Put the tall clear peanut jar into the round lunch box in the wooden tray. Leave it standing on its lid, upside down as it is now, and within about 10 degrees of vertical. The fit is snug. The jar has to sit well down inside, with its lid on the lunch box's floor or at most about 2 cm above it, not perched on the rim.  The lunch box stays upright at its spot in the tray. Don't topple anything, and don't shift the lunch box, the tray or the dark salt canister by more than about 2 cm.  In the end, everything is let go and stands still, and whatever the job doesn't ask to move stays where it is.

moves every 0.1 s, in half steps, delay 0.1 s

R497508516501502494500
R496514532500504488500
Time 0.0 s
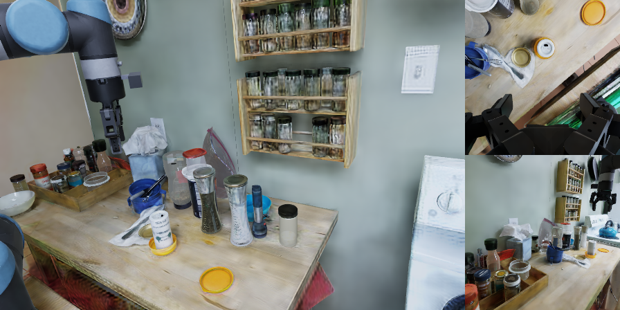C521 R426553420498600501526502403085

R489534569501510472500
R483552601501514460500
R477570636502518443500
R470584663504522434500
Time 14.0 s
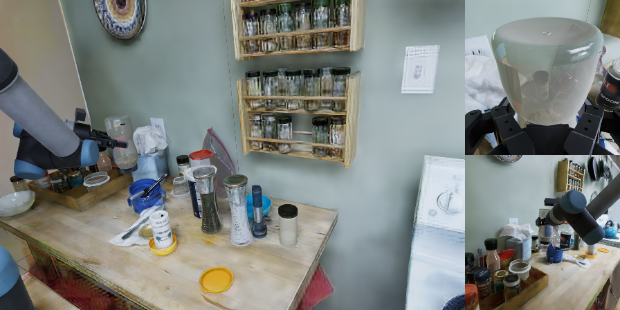C521 R393574500577540550554500416072

R301518587500424500490
R304518592502424500490
R321518587502430500490
R338516582502436500490
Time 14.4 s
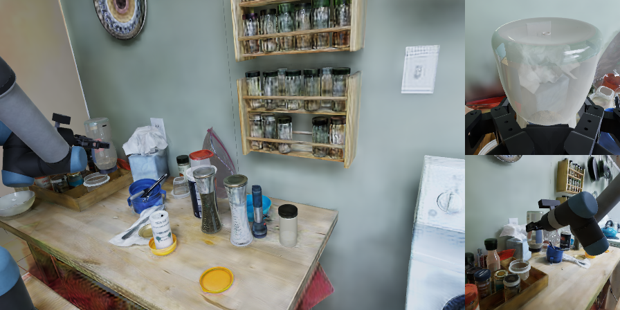C521 R370577511558540571577500437072

R370512567502448500490
R396508554502458500490
R430504536502472498490
R456500520502484498490
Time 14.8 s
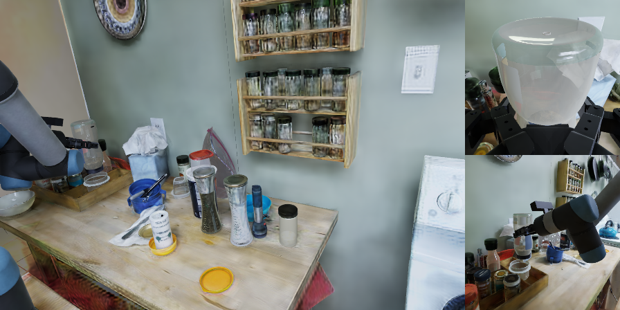C521 R355579519542540581589500454072

R473498511502490500490
R485496505
R489496502
R494496501
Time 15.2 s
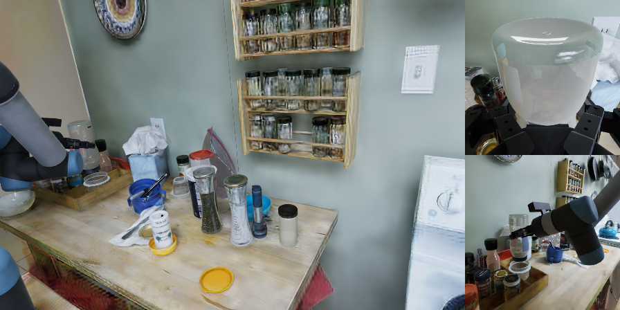C521 R353579520539540583590500457072

R496494501
R496496499
R498496500
hold
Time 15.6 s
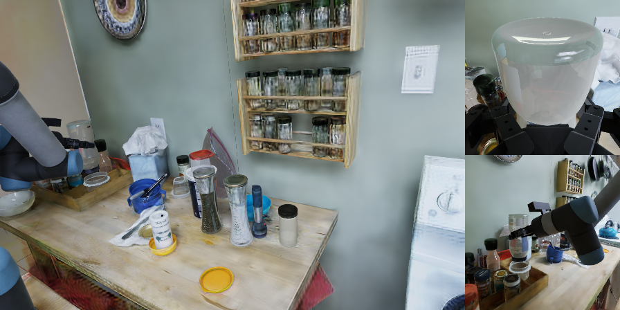C521 R352579521538540583591501458072

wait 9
R506514499
R512526500
R516548501
R518570501
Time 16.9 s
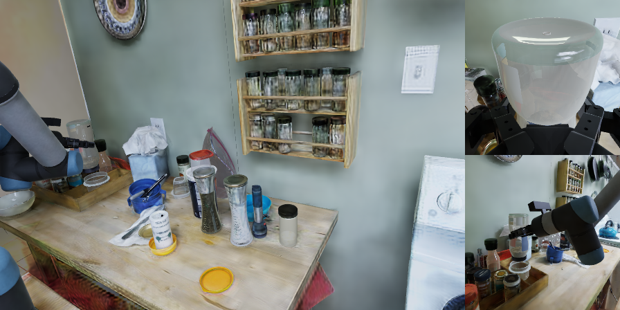C521 R353579521538539584591501458072

R514580499
R511584498
R507578497
R505572497
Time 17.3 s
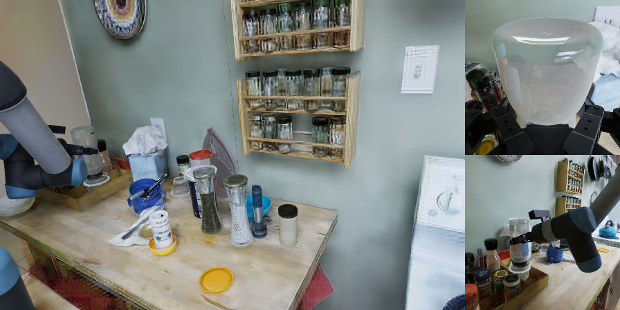C521 R354587521538539584591502458072

R502566498
R502564498
R502558498
R502554498
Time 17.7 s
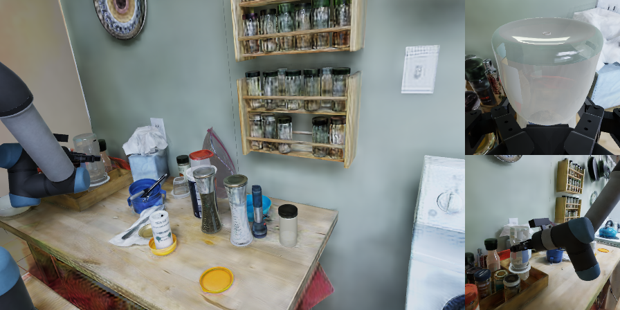C521 R354594521538539584591502458072

R502548498
R502542498
R502532498
R502524498
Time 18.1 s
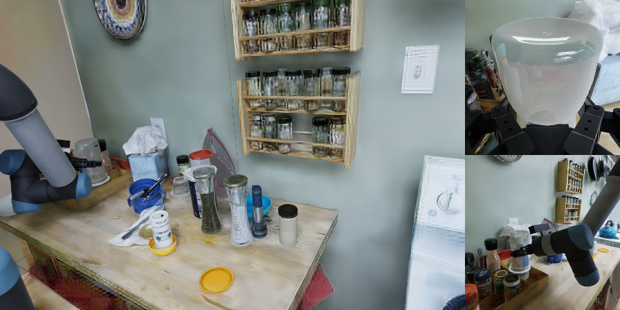C521 R354598521538539584591501458072

R502518498
R502514498
R500510498
R500508498
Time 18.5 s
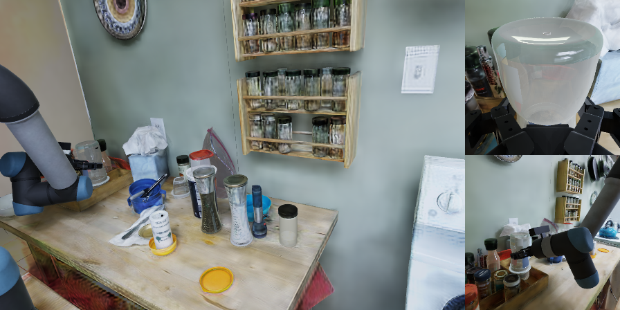C521 R355600521538539584591501458072

R500504498
hold
hold
hold
R500500500498500500514
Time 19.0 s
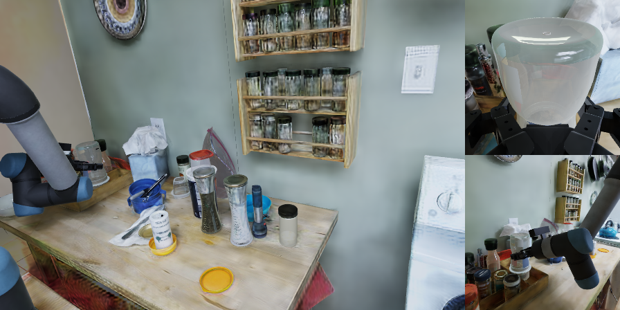C521 R355600521538539584591501458072

R500498500498500500513
R500496500500500500513
R500496500500500500513
R496492491500500500512
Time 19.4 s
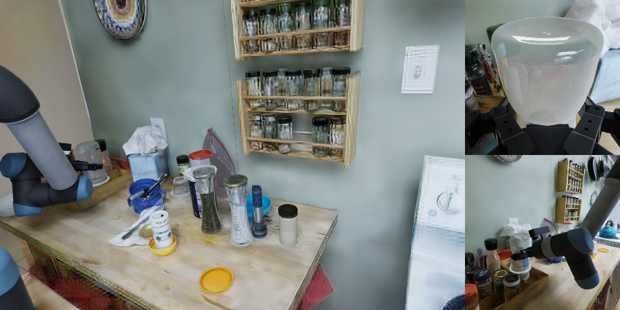C521 R355600521538540583591501458085

R491486482
R482476464
R473466446
R463450424
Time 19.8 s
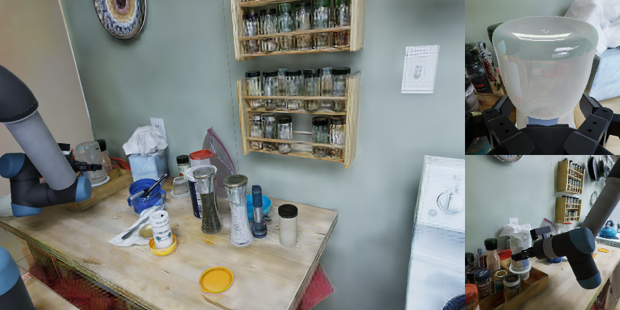C521 R354600518538540583591500458085

R454436408
R451416401
R451400401
R457396413
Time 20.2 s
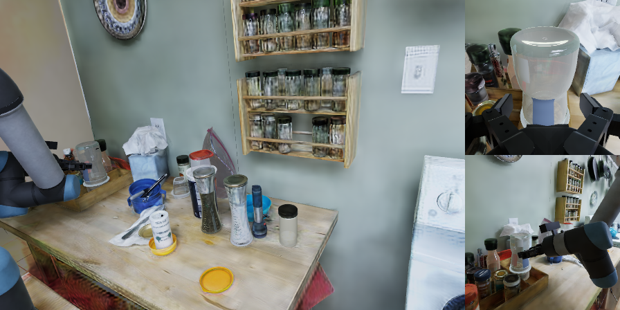C521 R349592507539540583591500458085

R463396426
R472412444
R477426457
R485448471
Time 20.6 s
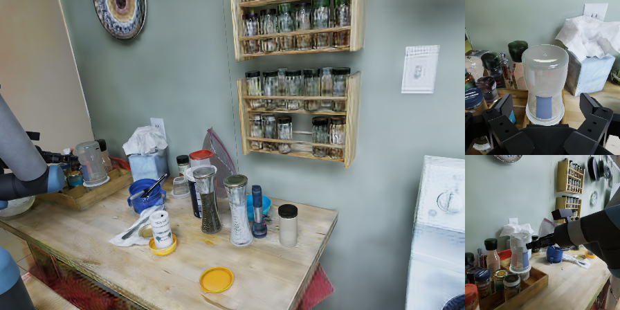C521 R345582499539540583591500458085

R491464482
R494478491
R497484495
R496488497
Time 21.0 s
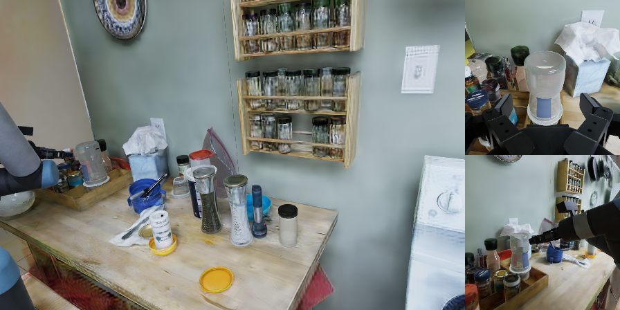C521 R344578497539540583591500458085

R496490497
R496492497
R498494498
hold
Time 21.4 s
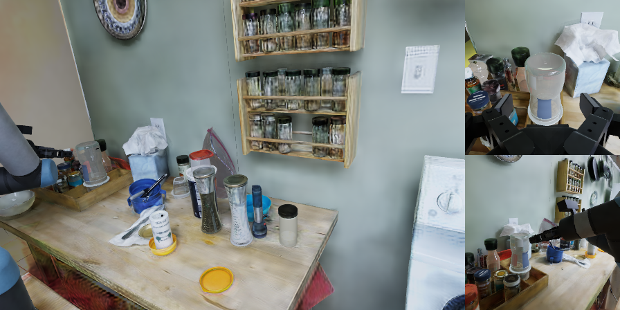C521 R343577497538540583591501458085

hold
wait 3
R515498495498502500500
R528494489496502501500
R564482473489504506500
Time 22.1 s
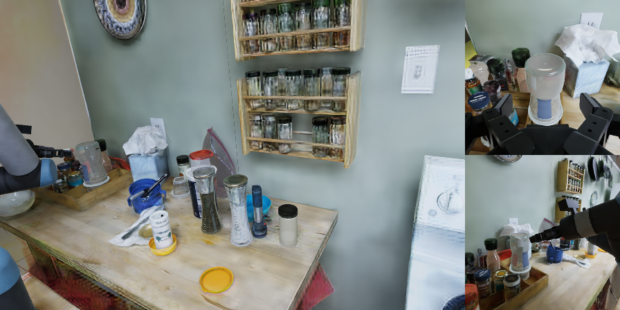C521 R344577496539540583591501458085

R597474459484506509500
R637462442477508514500
R666456429472510517500
R690454421470512519500
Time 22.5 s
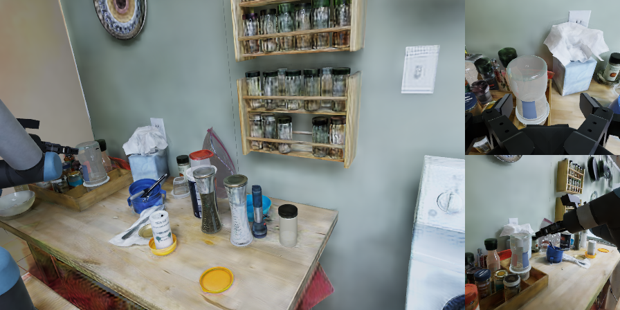C521 R356573491539547579589501455085

R701456415468512520500
R709460415468512520500
R713464415468512520500
R716472420467512522500
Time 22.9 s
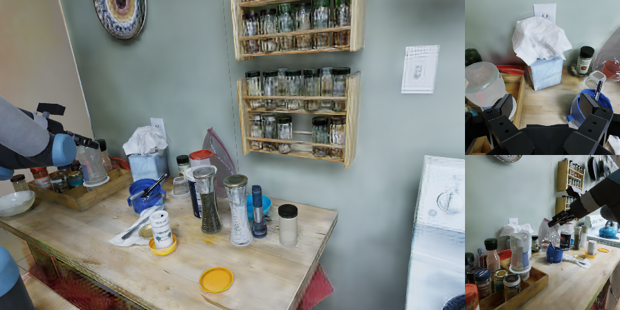C521 R381568482538561570587502451085

R720476423467512522500
R721484427467512522500
R725488430467512522500
R725492436467512522500
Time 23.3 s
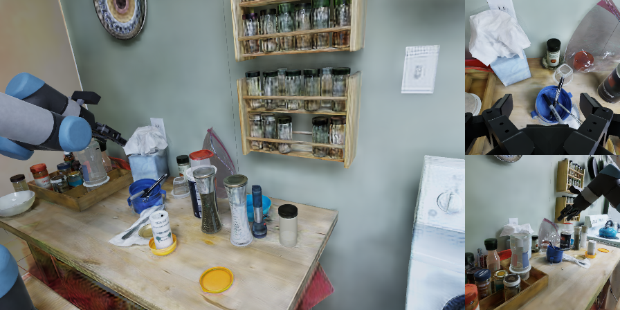C521 R407566473535573558584503446085

R729496441468512520500
R730502445468512520500
R729506449468512520500
R716512457470512521500
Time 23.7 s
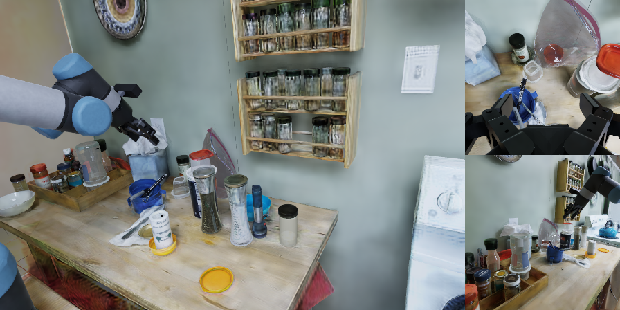C521 R435566466531583546581502441085

R702516462472512519500
R664514469477508516500
R632512478481506513500
R588508484488504508500
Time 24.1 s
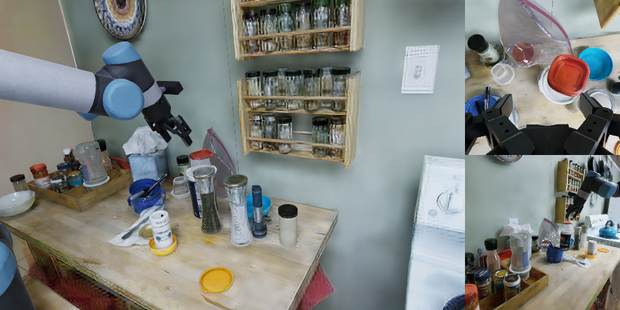C521 R457568462527590535578501438085

R554504492493502505500
R531502496
R516500499
R510500500
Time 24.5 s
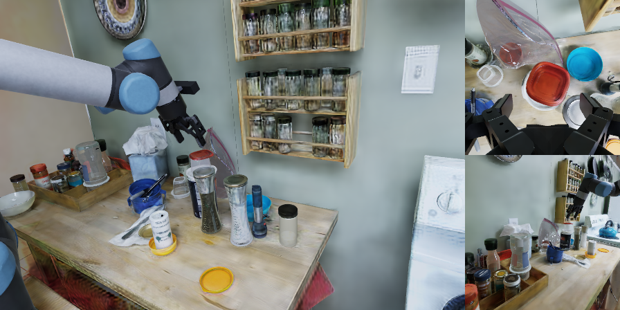C521 R463568460525592532577501437085

R508500501
R506500501
R504500501
hold
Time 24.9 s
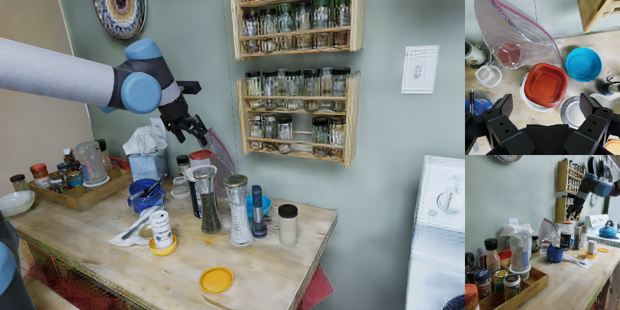C521 R464568460525592531577501437085

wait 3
R503514505
R506528509
R513550517
R518570522
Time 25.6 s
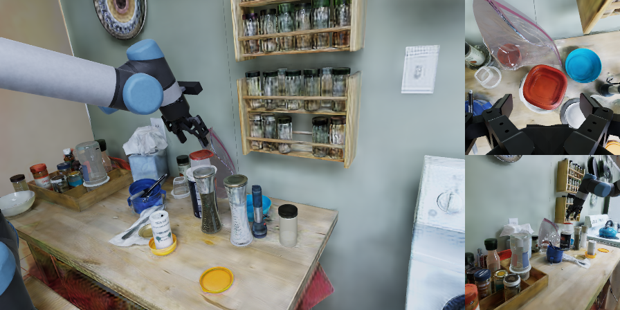C521 R465570461525591532578501437085

R518576524
R518576524
R514568521
R511562518
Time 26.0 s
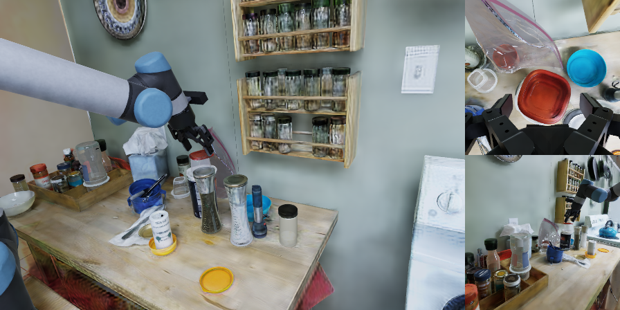C521 R467578464525591532578501437085

R501546516
R493532515
R485520514
R481512515
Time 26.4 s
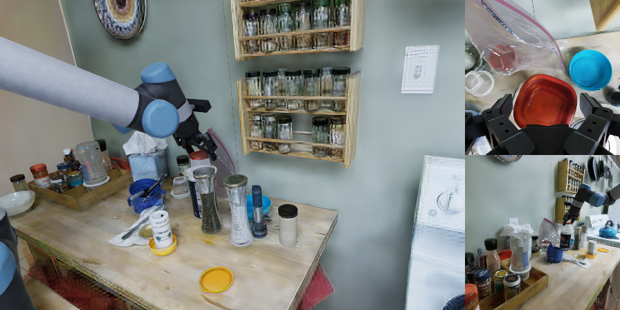C521 R468583466525591532578501437085

R477508514
R475506516
R475506516
R475506516
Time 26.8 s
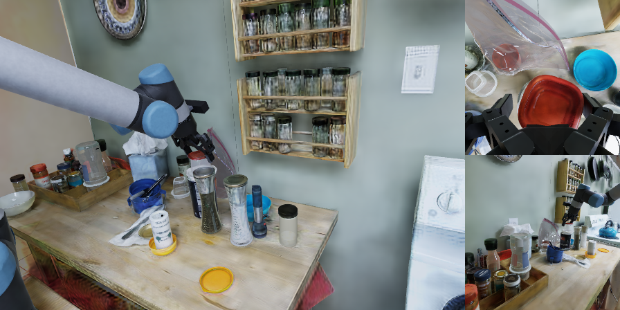C521 R466583468525591532578501437085

R477504516
R477504514
R482502511
R486502508
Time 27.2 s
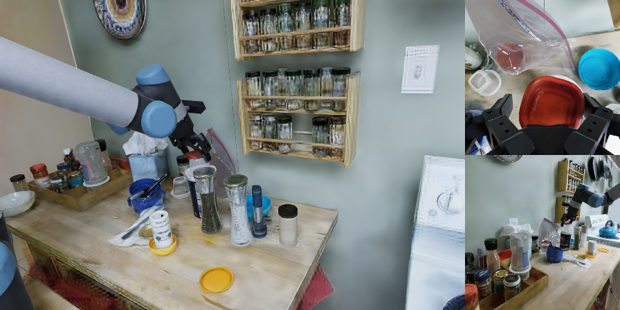C521 R463583470525592532578501437085

R491502504
R495502503
R498502502
hold
